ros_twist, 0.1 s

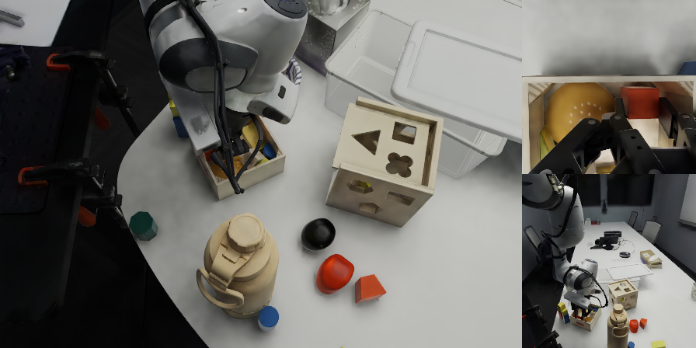R 374 2 35, -32 3 -95, -39 91 16, 37. Camera 432 -387 663, 4 45 -89, 100 -7 1

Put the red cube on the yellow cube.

twist: {linear: {x: 0.000, y: -0.001, z: -0.016}, angular: {x: 0.03, y: 0.00, z: -0.02}}
gripper: {position: 0.034}
